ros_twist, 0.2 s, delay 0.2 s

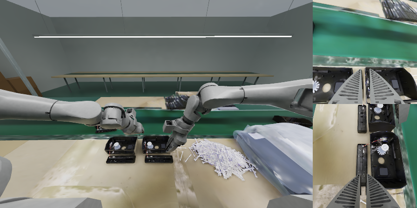R 237 -46 98, 5 33 -94, 100 1 5, 13. L 346 133 133, 56 -16 -81, -3 -98 17, 19. Base. Camera -121 25 595, 89 0 -46, -1 -100 0

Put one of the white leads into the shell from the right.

right_twist: {linear: {x: 0.074, y: -0.114, z: -0.013}, angular: {x: -0.30, y: 0.10, z: -0.07}}
right_gripper: {position: 0.013}
left_twist: {linear: {x: 0.045, y: 0.081, z: 0.082}, angular: {x: 0.00, y: 0.00, z: 0.00}}
left_gripper: {position: 0.020}
cmd_vel: {linear: {x: 0.000, y: 0.000}, angular: {z: 0.00}}
